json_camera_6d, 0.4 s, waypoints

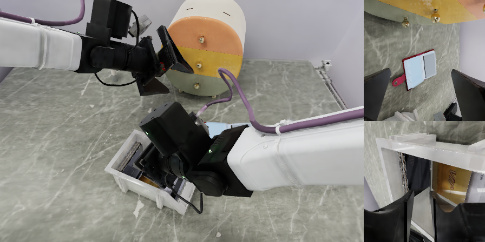R -84 98 497, -46 4 89, 66 68 32, 27. L -16 -106 571, 70 -3 71, 64 -39 -66, 91. Camera 501, 3 -66 -75
{"right": {"position": [-0.084, 0.098, 0.497], "rotation": [0.590, -0.732, 0.340, 0.662, 0.680, 0.315], "gripper": 0.027}, "left": {"position": [-0.016, -0.106, 0.571], "rotation": [-0.299, -0.919, 0.256, 0.643, -0.393, -0.657], "gripper": 0.091}}

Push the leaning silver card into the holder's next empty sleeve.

{"right": {"position": [-0.085, 0.095, 0.497], "rotation": [0.599, -0.729, 0.332, 0.656, 0.684, 0.319], "gripper": 0.027}, "left": {"position": [-0.016, -0.106, 0.571], "rotation": [-0.298, -0.919, 0.256, 0.644, -0.392, -0.657], "gripper": 0.092}}
